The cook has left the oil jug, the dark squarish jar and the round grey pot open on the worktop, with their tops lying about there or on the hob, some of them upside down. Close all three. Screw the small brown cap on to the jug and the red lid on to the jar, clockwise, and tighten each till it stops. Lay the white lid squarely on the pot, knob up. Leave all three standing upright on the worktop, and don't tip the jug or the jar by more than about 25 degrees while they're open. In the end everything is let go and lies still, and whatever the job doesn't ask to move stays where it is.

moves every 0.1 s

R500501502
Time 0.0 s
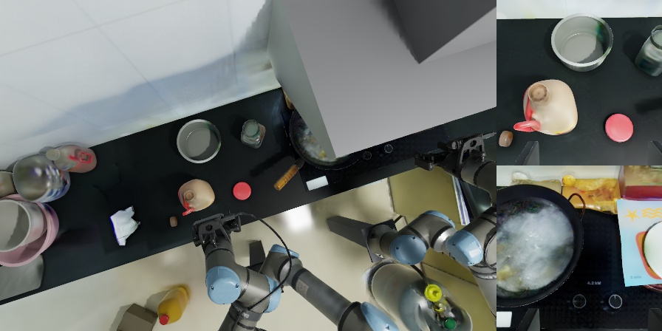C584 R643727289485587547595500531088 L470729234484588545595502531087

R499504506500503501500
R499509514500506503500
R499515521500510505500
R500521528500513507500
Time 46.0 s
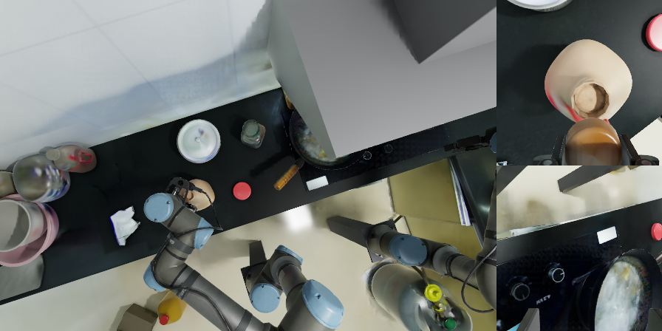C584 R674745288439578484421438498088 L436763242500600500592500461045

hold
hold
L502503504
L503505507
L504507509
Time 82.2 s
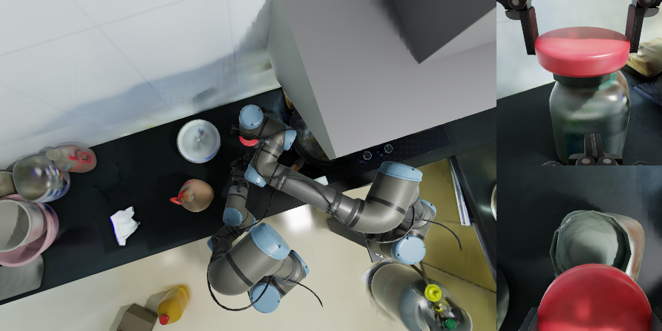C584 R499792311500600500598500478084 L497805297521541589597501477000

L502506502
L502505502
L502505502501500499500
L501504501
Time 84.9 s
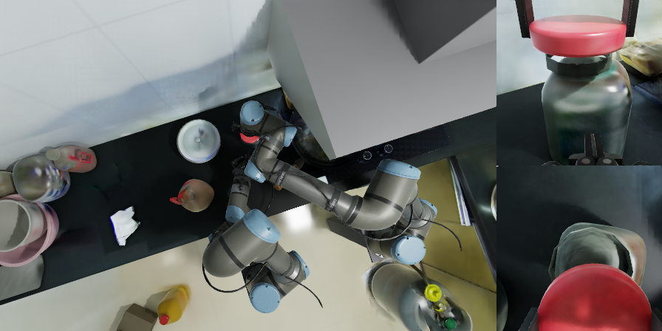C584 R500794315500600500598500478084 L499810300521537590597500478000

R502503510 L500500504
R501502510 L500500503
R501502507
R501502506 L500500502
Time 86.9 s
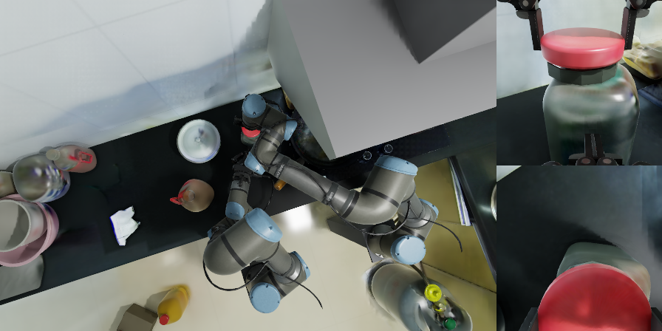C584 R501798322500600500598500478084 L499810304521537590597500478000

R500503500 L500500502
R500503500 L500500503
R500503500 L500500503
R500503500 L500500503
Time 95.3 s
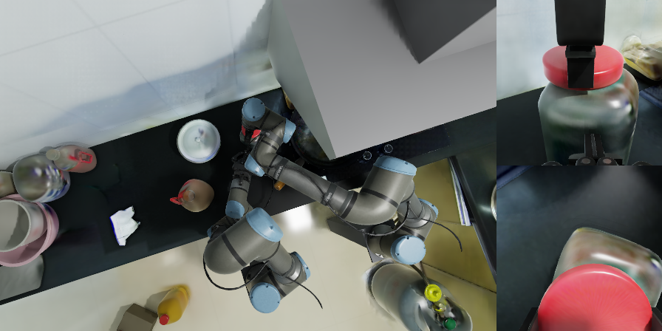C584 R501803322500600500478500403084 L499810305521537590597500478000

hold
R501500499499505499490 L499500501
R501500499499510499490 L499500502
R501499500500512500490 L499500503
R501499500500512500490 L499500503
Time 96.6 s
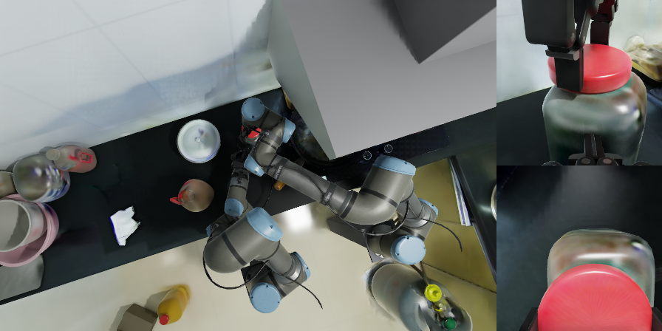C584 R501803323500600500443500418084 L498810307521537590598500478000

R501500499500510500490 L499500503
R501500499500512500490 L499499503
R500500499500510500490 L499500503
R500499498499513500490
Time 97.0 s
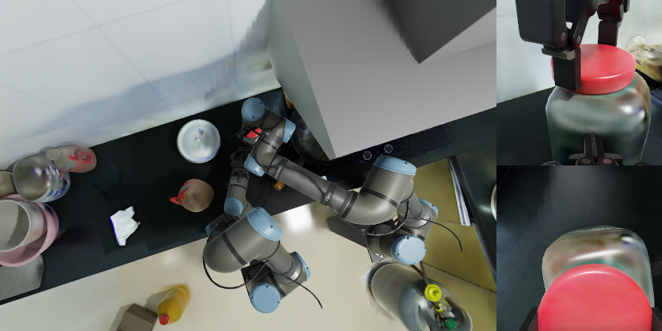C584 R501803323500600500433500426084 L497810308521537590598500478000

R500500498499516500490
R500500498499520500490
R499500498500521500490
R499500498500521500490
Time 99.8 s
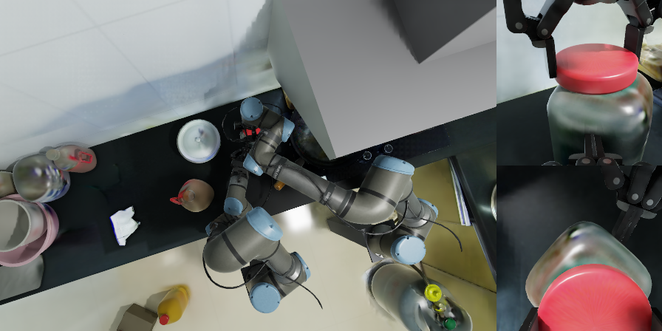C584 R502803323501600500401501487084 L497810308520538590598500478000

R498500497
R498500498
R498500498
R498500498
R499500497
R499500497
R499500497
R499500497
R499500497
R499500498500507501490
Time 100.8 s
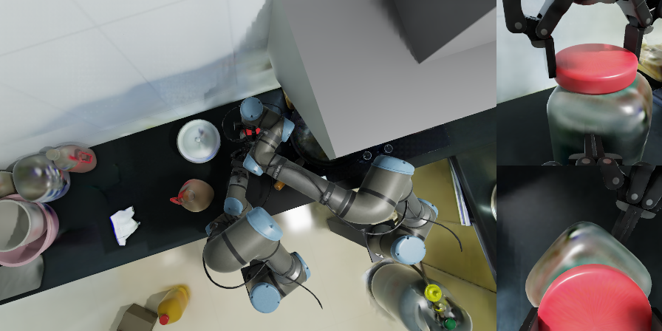C584 R502803323501600500401501488084 L497810308520538590598500478000

R499500498500514501490
R499500497500520501490
R498499497499520500490 L503499500
R498499497499512500490 L503499500
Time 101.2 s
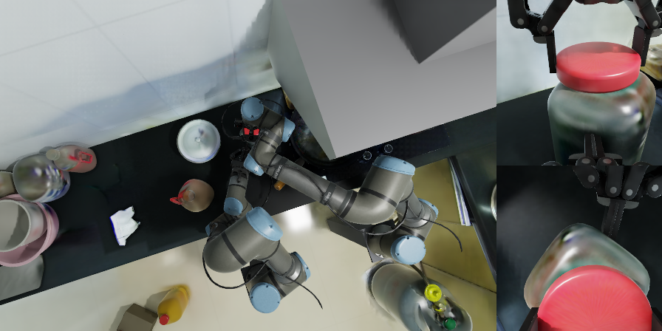C584 R502803323500600500400500510084 L497810308520538590598500478000

R498500497499505500490 L503499500
R498501497 L503499500
R498501497 L503499500
R498501497 L503499500
R498501497 L503499500
R498501497 L503499500
R498501497 L503499500
R498501497 L503499500
R498501497 L503499500
R498501497 L503499500
R498501497 L503499500
R498501497 L503499500
R498501497500505500490 L503499500
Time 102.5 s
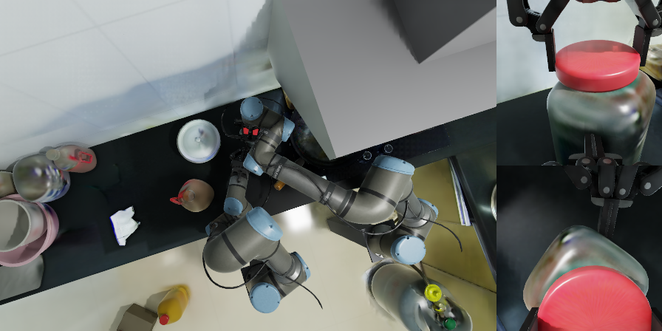C584 R502803323500600500401500512084 L497810308520538590598500478000

R498501497500510500490 L503499500
R498501497500509500490 L503499500
R498501497499504500490 L503499500
R498500497 L504499500
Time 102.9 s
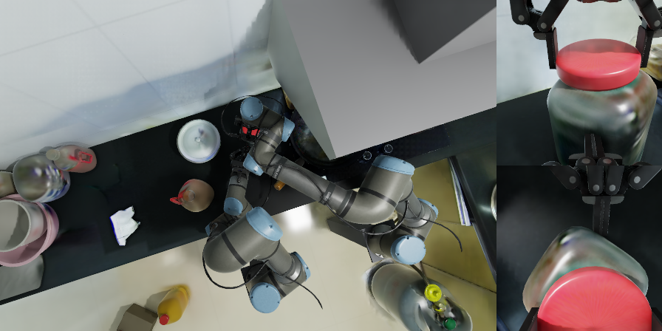C584 R502803323501600500402501521084 L496810308520538590598500479000

R498501497 L504499500
R498501497 L504499500
R498501497 L503499500
R498501497 L503499500
R498501497 L503499500
R498501497 L504499500
R498501497 L504499500
R498501497 L503499500
R498501497 L503499500
R498501497 L503499500
R499500498 L502498494
R499500499 L501498488
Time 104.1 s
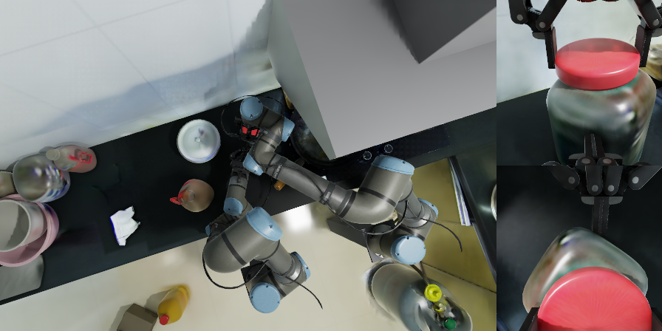C584 R502803323501600500402501521084 L497810307520538590598500478000

R500500500 L500497486
R501500502500500500514 L497497486
L497497486
L497497486
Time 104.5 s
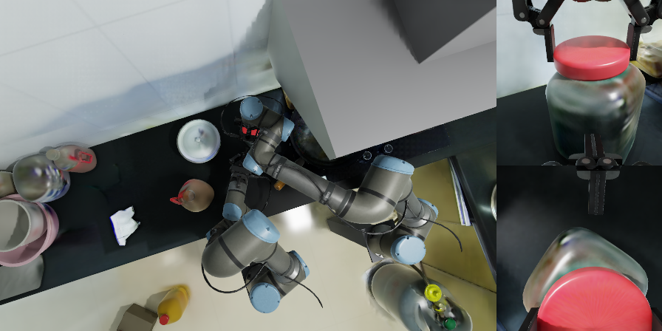C584 R502803323500600500402500521086 L496810302521538590598500478000

L498494488
L498490489
L498491491
R501494501 L499490495500500500540
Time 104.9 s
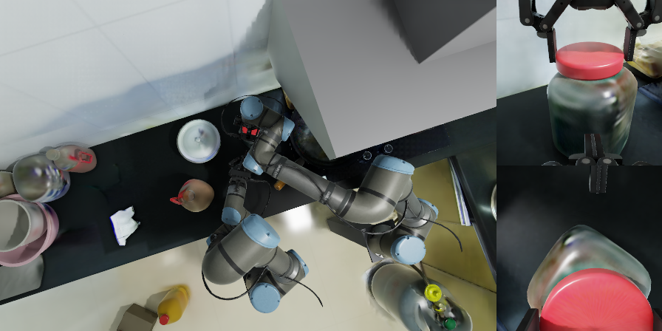C584 R502802323500600500402500521088 L495807298521538590598500478000

R501488502 L500490499500500500540
R501483503 L500487500500500500540
R500484503 L500490500500500500540
R500487502 L500494500500500500540
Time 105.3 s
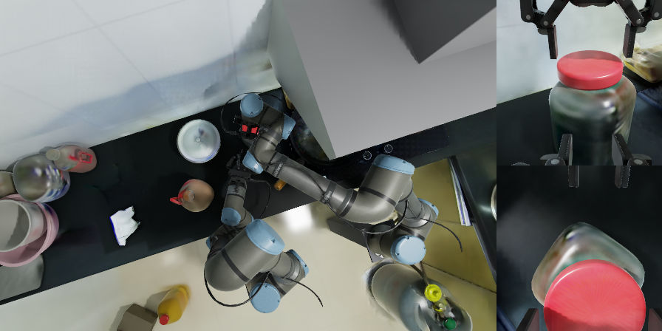C584 R502799324501600499402501521088 L495804298521538590598500478036

R500491501 L500498500500500500540
R501493501 L500499500500500500539
R501493501 L500499500500500500527
R501493501 L500499500500500500516
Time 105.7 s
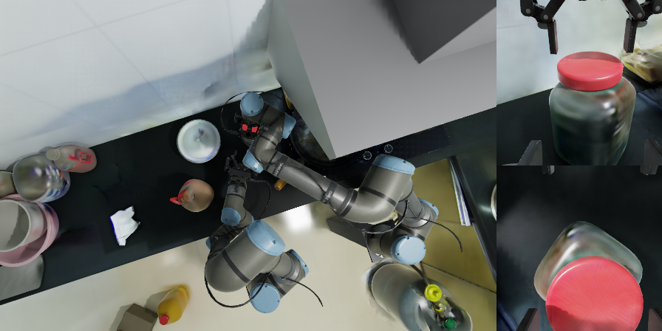C584 R502796324501600499402501521088 L495804298521538590598500478085

R500493501
R500494501
R500494501
R500495501
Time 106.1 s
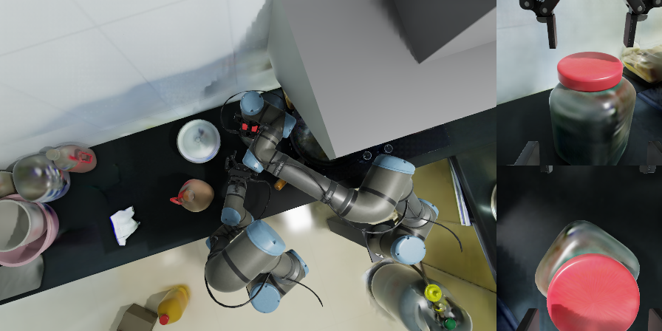C584 R502795325500600499402501521088 L495804298521538590598500478087

R500496501
R500496501
R501497500
R501497500
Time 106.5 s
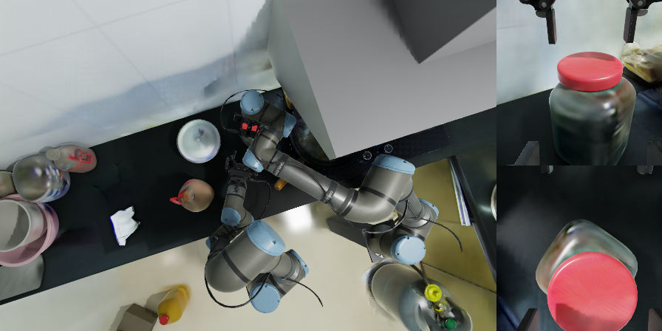C584 R502794325500600500402500521088 L495804298521538590598500478087

R501497500
R501496501
R500495501
R500495501
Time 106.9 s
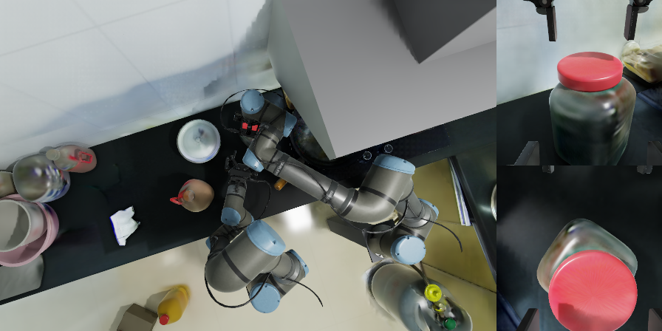C584 R502793325500600500402500521088 L495804298521538590598500478087

R500497500
hold
hold
hold
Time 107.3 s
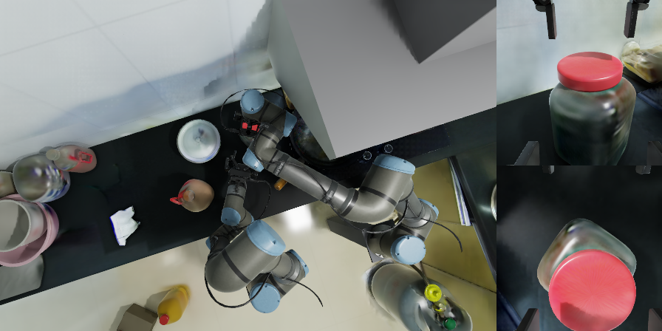C584 R502792325500600500402500521088 L495804298521538590598500478087

hold
hold
hold
hold
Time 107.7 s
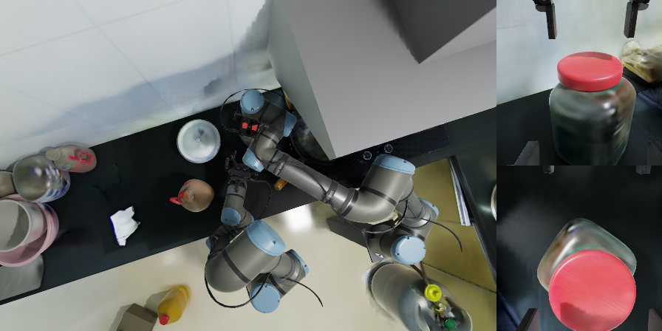C584 R502792325500600500402500521088 L495804298521538590598500478087

hold
hold
hold
hold
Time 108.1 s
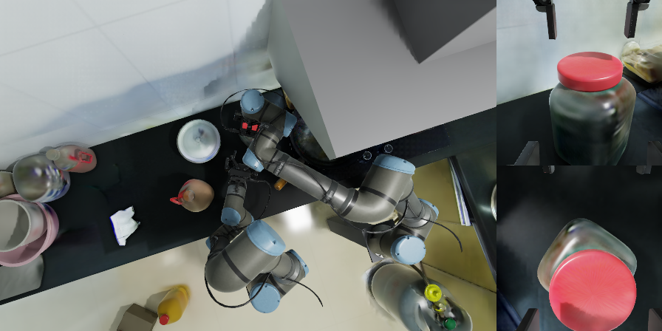C584 R502792325500600500402501521088 L495804298521538590598500478087

done
